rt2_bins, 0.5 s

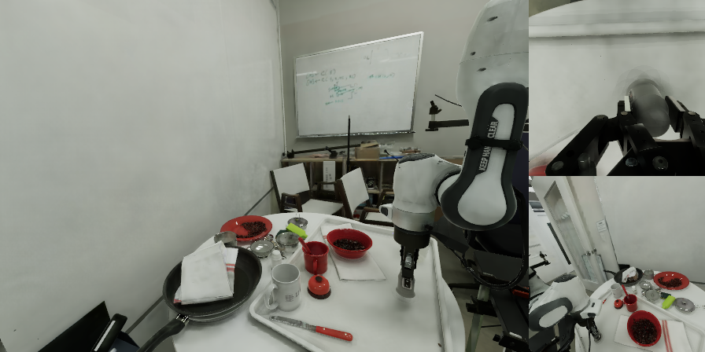R 368 -47 78, -2 0 -100, 4 100 0, 37. Camera 396 562 527, 55 -80 -25, -83 -55 -7

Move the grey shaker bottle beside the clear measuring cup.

0 120 85 123 128 127 126 255
